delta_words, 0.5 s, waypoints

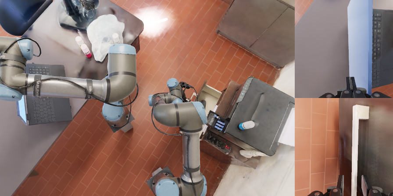R 293 1715 360, 43 87 -24, 76 -50 -42, 30. L -627 957 323, -25 97 -6, 94 26 21, 0. Camera 2105, 0 97 23, 100 0 0

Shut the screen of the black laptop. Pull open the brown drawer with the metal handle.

R right 8 down 16 near 4 tipaway 0 close 1 L right 1 down 8 tipaway 0
